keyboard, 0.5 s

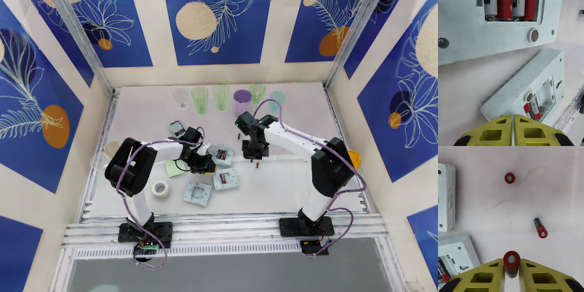R 125 873 471, -3 99 10, 100 4 -6, 9. L -33 933 435, 67 74 -12, 72 -68 -15, 0. Camera 971, -1 86 52, 100 1 0

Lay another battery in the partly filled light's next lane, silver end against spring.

R> a43 f13 s17 k9 q8 j5 x9
